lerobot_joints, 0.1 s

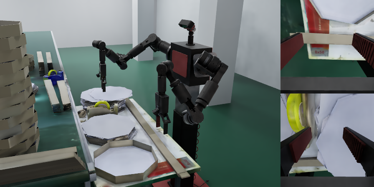R joints -45 66 101 -88 34 131 28, 534 -304 226, 1 -1 -100, -9 -100 1, 61. L joints 51 71 -95 -113 -47 143 -50, 369 480 215, -1 4 -100, 2 -100 -4, 86. Camera 929 1682 921, -32 -88 -34, -94 34 0
{"right_j1.pos": -45.4, "right_j2.pos": 66.3, "right_j3.pos": 101.0, "right_j4.pos": -87.8, "right_j5.pos": 33.7, "right_j6.pos": 131.0, "right_j7.pos": 27.9, "right_grip.pos": 71, "left_j1.pos": 51.0, "left_j2.pos": 70.6, "left_j3.pos": -94.6, "left_j4.pos": -113.3, "left_j5.pos": -47.4, "left_j6.pos": 143.0, "left_j7.pos": -49.8, "left_grip.pos": 100}

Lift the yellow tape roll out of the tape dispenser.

{"right_j1.pos": -37.3, "right_j2.pos": 71.2, "right_j3.pos": 96.1, "right_j4.pos": -76.4, "right_j5.pos": 28.3, "right_j6.pos": 126.0, "right_j7.pos": 29.9, "right_grip.pos": 73, "left_j1.pos": 51.0, "left_j2.pos": 70.6, "left_j3.pos": -94.6, "left_j4.pos": -113.3, "left_j5.pos": -47.4, "left_j6.pos": 143.0, "left_j7.pos": -49.8, "left_grip.pos": 100}
